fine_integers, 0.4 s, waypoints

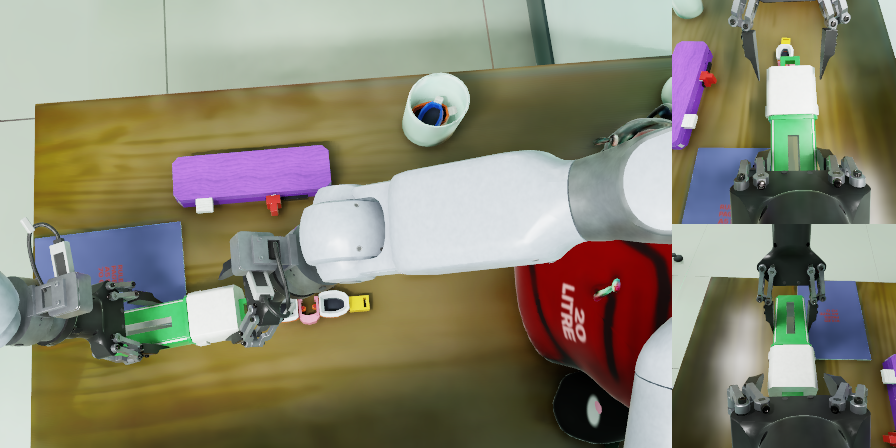R 346 164 123, -4 53 -85, 100 6 0, 79. L 338 254 83, 3 -52 -85, -100 -7 1, 56. Camera 121 43 1229, 28 -2 -96, -9 -100 0
34610,16411,12291,-18375,-19595,-5236,7874,33831,25439,8254,19832,-18468,5455,5590

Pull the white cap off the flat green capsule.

34404,17669,9863,-18377,-19609,-5150,7551,33830,25449,8236,19851,-18471,5449,1517
